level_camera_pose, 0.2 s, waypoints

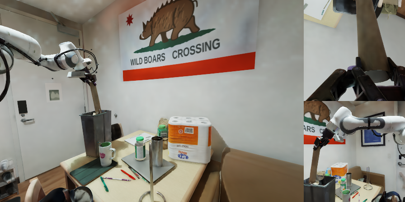R -498 -34 1029, 13 74 66, -98 0 19, 43. Camera 566, 0 11 99, 100 2 0
R375491507513574566402500519043

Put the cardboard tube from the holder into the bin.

R376504518510580560402499518004
